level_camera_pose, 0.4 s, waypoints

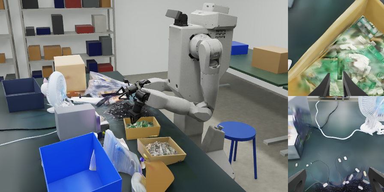R -189 733 2011, -90 31 -32, -34 -1 94, 89. L -71 812 1721, -26 95 14, 60 5 80, 18. Camera 892, 0 34 94, 100 0 0
R453683753410531468466499594089 L482703680474595514560505580018

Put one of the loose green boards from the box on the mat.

R453683752410531468466499594089 L482705682474596514561505579019
